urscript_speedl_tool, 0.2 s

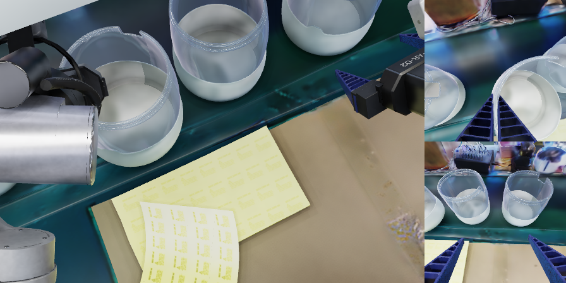R 209 545 337, -42 59 69, 86 0 51, 103. L -199 578 315, -15 74 65, 97 0 23, 7. Camera 774, 0 93 37, 100 0 0

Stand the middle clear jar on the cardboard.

speedl(in_tool([0.000, 0.000, 0.000, 0.00, 0.00, 0.00]), a=5) # right
rq_move(0) # right
speedl(in_tool([-0.069, 0.081, -0.079, -0.22, 0.01, 0.23]), a=5) # left
rq_move(255) # left
